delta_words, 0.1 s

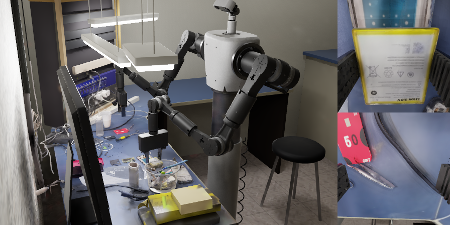R -286 780 2137, 1 100 -2, -35 2 94, 80. L -74 843 1639, 0 100 0, 86 0 51, 59. Camera 875, 0 34 94, 100 0 0

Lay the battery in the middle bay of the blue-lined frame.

R right 0 tipaway 0 L left 1 up 1 away 2 tipaway 0 close 41
